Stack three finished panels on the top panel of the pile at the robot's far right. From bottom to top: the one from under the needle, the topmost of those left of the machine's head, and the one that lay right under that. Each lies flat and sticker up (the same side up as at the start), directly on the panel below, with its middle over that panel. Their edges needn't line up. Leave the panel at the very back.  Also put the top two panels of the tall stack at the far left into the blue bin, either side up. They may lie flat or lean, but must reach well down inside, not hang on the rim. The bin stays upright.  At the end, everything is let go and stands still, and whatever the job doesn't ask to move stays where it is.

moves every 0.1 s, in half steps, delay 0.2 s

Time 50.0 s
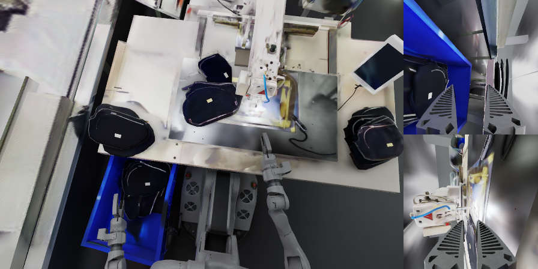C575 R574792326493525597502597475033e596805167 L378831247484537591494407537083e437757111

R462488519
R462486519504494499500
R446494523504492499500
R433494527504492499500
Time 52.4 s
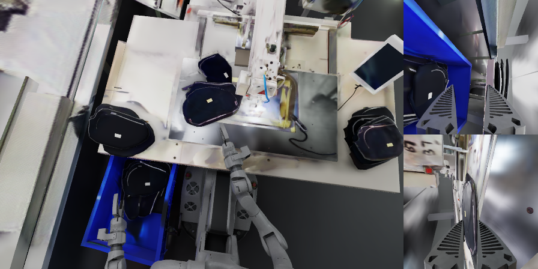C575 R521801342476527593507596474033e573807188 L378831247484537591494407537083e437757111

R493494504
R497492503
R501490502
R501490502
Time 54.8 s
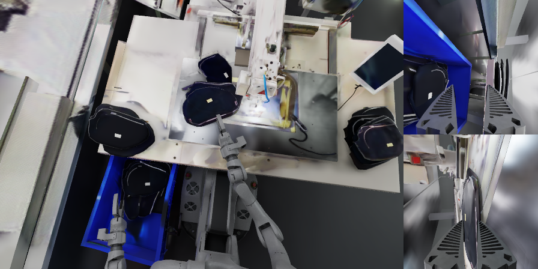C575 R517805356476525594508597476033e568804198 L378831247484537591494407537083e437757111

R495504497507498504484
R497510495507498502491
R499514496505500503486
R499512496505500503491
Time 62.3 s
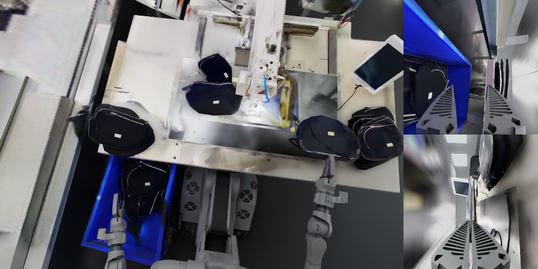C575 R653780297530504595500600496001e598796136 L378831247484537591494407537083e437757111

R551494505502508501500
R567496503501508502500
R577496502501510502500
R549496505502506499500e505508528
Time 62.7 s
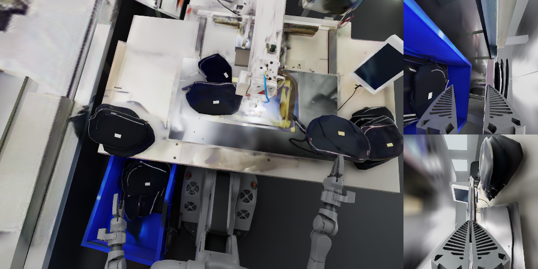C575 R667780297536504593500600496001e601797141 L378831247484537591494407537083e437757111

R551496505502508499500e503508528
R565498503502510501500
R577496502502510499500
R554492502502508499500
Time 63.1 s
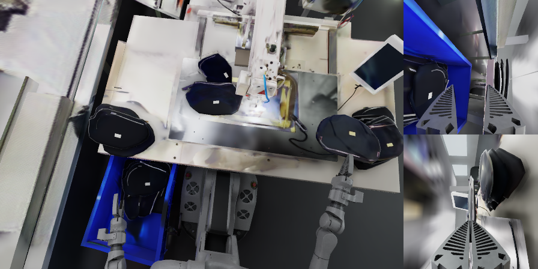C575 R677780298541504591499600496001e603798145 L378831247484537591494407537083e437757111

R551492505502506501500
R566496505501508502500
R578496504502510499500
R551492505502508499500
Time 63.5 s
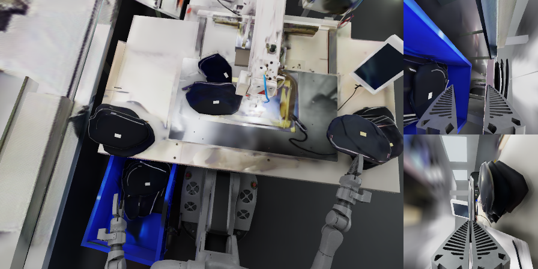C575 R691781297547504588499600496001e606797150 L378831247484537591494407537083e437757111

R549496505502506501500
R564502506501508502500
R572504507501510502500
R546498508502506499500
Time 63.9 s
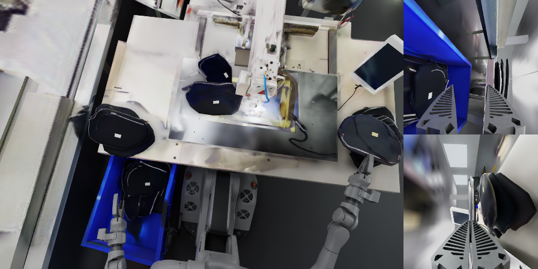C575 R704781297552504585499600496001e610796156 L378831247484537591494407537083e437757111

R541504507502504499500
R544514509501504502500
R546514508499506502500
R536506509
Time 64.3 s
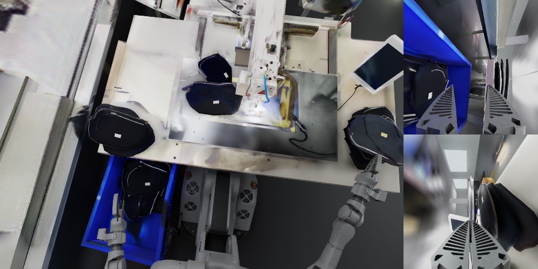C575 R715784298556504582499600496001e613795161 L378831247484537591494407537083e437757111

R527504507501504502500
R514510507499502502500e499502521
R508512506497500503500
R505514503497500505500
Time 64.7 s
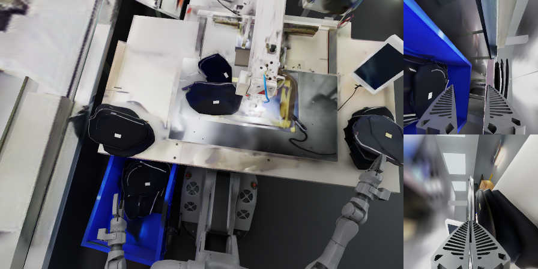C575 R722786298559506581497600494001e615794165 L378831247484537591494407537083e437757111

R504508501
R505506503499500502500
R505508503
R501508504499500502500
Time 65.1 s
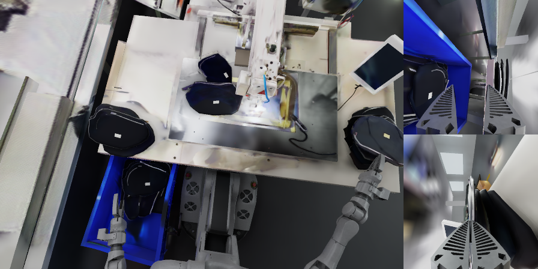C575 R722790299559509580495600492001e614794167 L378831247484537591494407537083e437757111

R501508504497500503500
R499504504
R499500504
R499500504
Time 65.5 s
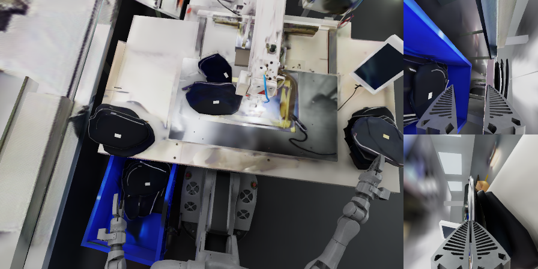C575 R723791298559512580495599490001e615794167 L378831247484537591494407537083e437757111

R499500504
R499500504
hold
hold
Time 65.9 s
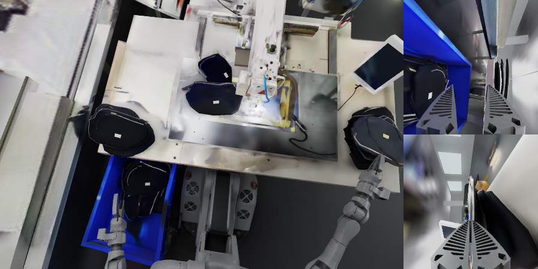C575 R723791299558512580494599489001e615793167 L378831247484537591494407537083e437757111

hold
R500500500495500505514
R500498500490500509511
R500490500489500507518
R502488499489502507511
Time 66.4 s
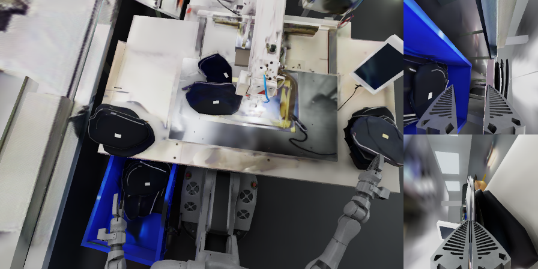C575 R723793299558515580492599488004e616793167 L378831247484537591494407537083e437757111

R502488499488502508518
R502486499488500509513
R488486480493500506507
R475484461
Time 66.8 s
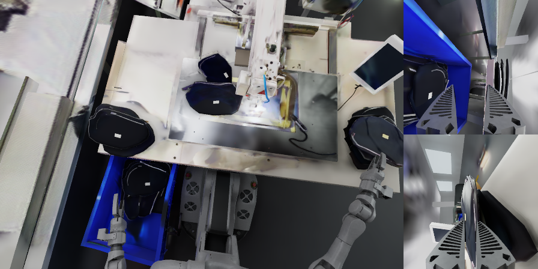C575 R723792299557527578485596478029e619790168 L378831247484537591494407537083e437757111

R457484458501496498500
R449480458501492498500
R461488471499494498500
R443478482501490498500
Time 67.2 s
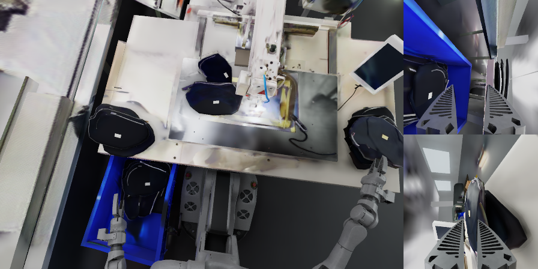C575 R717786293556527578484596478032e618790163 L378831247484537591494407537083e437757111

R421456484505484497500
R414468496503484497500
R421494507499486498500
R426498512499488498500
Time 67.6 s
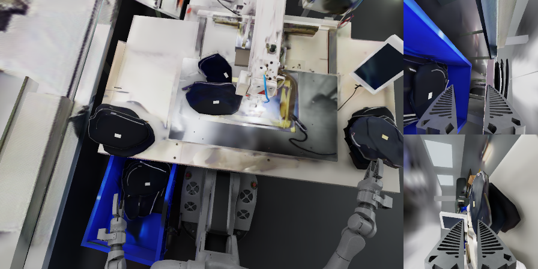C575 R705779290550524583488597479032e615792155 L378831247484537591494407537083e437757111

R428504515498490499500
R429508519498490501500
R432508518498492501500
R456506512
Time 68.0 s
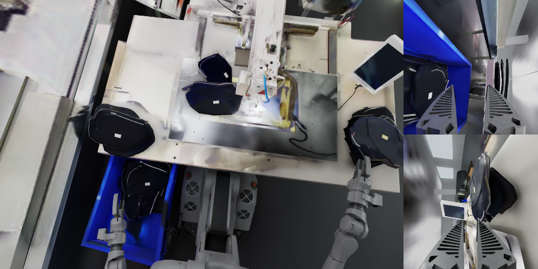C575 R689778293543524587490597478032e612793151 L378831247484537591494407537083e437757111

R454504513499494498500
R442506516499492498500
R430508519498490499500e484512502
R456504512498494499500e486510504
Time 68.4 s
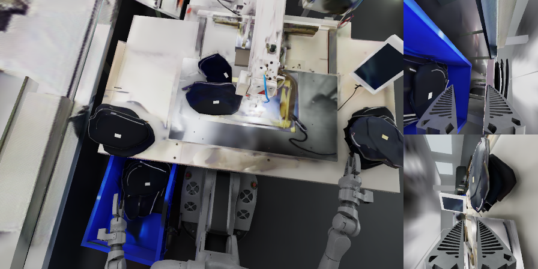C575 R680779296539525589490597477032e611794150 L378831247484537591494407537083e437757111

R454498514500494500500
R439500521500492500500
R432500523499492498500
R456498514
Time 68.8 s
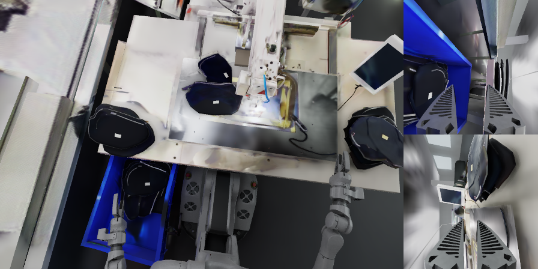C575 R666781300533526591492596475032e608796151 L378831247484537591494407537083e437757111

R456496514502494499500
R443500520500492500500
R432500523499490498500
R456496514501494498500
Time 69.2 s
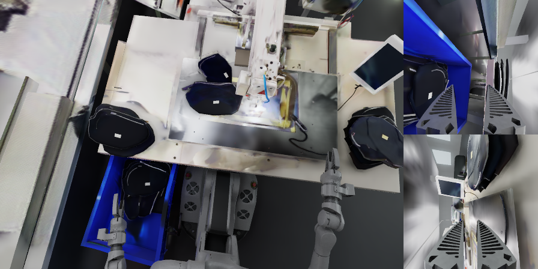C575 R655783304528527592493596474032e607797151 L378831247484537591494407537083e437757111

R458496513501494498500
R443498520500494500500
R432496525500492500500
R457492516501494498500e509494504
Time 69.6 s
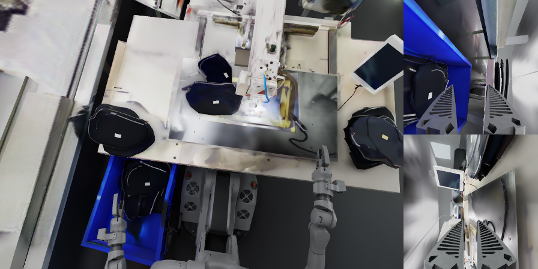C575 R643784307523527593494596473032e606798152 L378831247484537591494407537083e437757111

R459494515501494498500e511494503
R441500520499492498500
R432500523499492498500
R459492515
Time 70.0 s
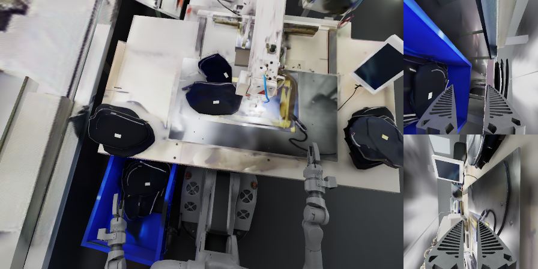C575 R632785311518528594496596472032e607797154 L378831247484537591494407537083e437757111

R459492515502494499500
R443496520502492499500
R433498522500490500500
R459494515e512494515
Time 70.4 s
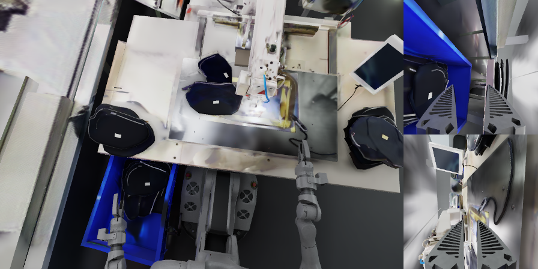C575 R620785315513528595497596472032e607798156 L378831247484537591494407537083e437757111

R459492517501496498505e513494517
R442494522501492498505
R434492524501490498500
R459490517
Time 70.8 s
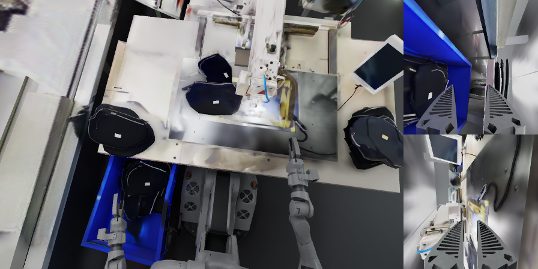C575 R608787319508530595498596471035e608798160 L378831247484537591494407537083e437757111

R459490517502496499500
R444494521502494499500
R436494524502492499500e503500532
R461490517e508496523
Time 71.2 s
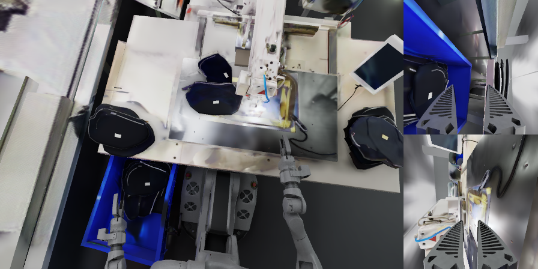C575 R597787323503530595500595470036e608799165 L378831247484537591494407537083e437757111

R463490518502494499500
R446494523502492499500
R435496526501492498500
R457492518
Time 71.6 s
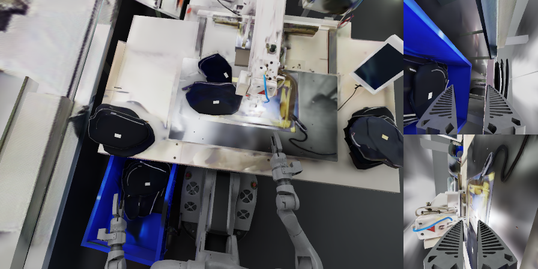C575 R587788326499530595501595470036e608799169 L378831247484537591494407537083e437757111

R462490521502496499500
R447498525500492500500e495500536
R435496528500492500500e493500541
R462490521
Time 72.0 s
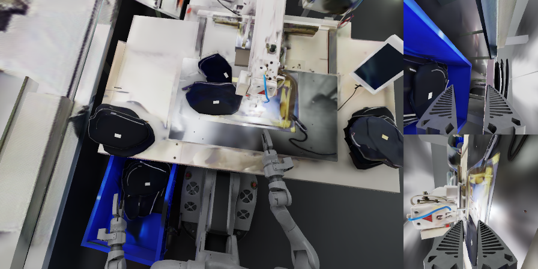C575 R574789330493531595503595469036e605800176 L378831247484537591494407537083e437757111

R463488524502496499500
R448498531500494500500
R437498534500492500500
R459492524
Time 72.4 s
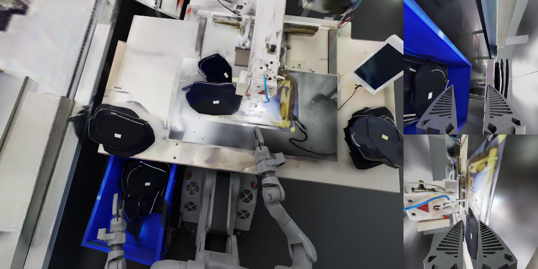C575 R563790334489532594504595468036e602801183 L378831247484537591494407537083e437757111

R460492527502496499500
R447498535499496498500e484492548
R439498541498494499500e480490557
R469486531
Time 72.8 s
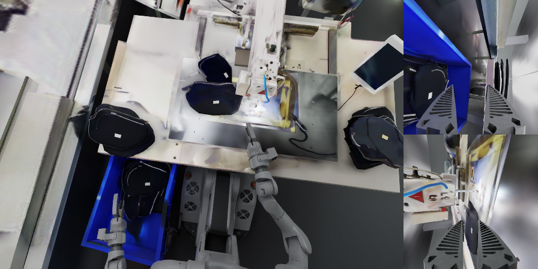C575 R552792340485533593506594468036e598801190 L378831247484537591494407537083e437757111

R465490532500498500500
R450500538498496499500
R444498546
R461492533502498499500
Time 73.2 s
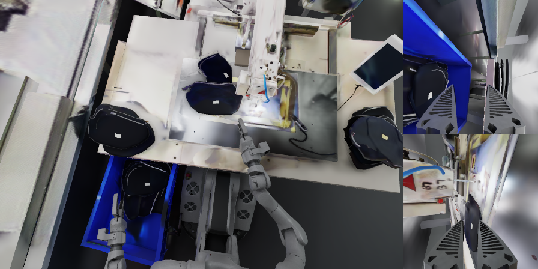C575 R543793346482535592507594466036e593799199 L378831247484537591494407537083e437757111

R462492535500496500500e486482541
R452498546498496499500e479476551
R454494552498498499500
R464490537
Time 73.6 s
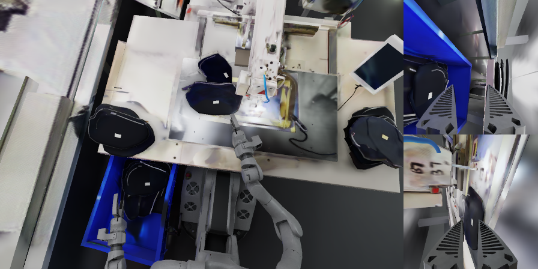C575 R534794353480537591508593464036e588797207 L378831247484537591494407537083e437757111

R467492530500498500500
R466496528
R467496525500496500500
R472496520e492482525
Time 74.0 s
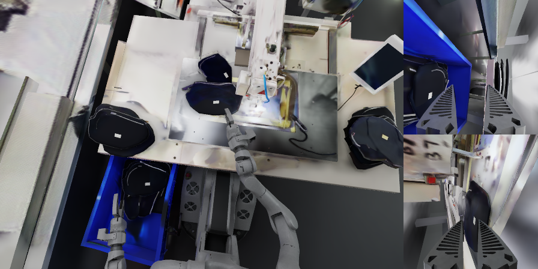C575 R527795361480539590509592462036e582794215 L378831247484537591494407537083e437757111

R479496516e498482521
R490492517500500500500
R492494515
R488496509
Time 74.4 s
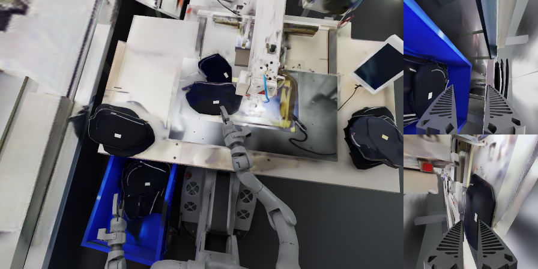C575 R522795364479540589510592462036e580791219 L378831247484537591494407537083e437757111

R488498508
R488496509
R488496508500498500500e502488514
R489496505e506488513
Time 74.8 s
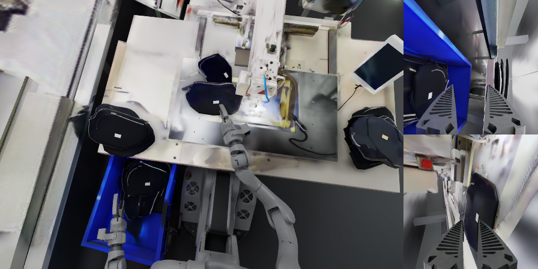C575 R521795366479540589510592461036e579790221 L378831247484537591494407537083e437757111

R500492508
R501494504
hold
hold
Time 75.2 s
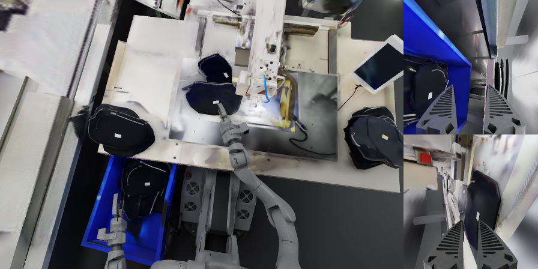C575 R519795367478540589510591461036e579788223 L378831247484537591494407537083e437757111

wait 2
R494506524498500499500
R488516547496500499500
R484518556496500499500
R480518557495500497500
R483518546
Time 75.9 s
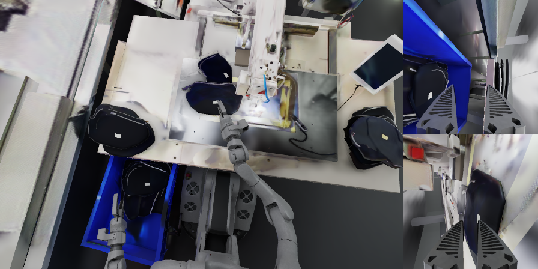C575 R519798373479542588510591459036e576786226 L378831247484537591494407537083e437757111

R486516533498498499500
R490522517
R494522508
R496524501
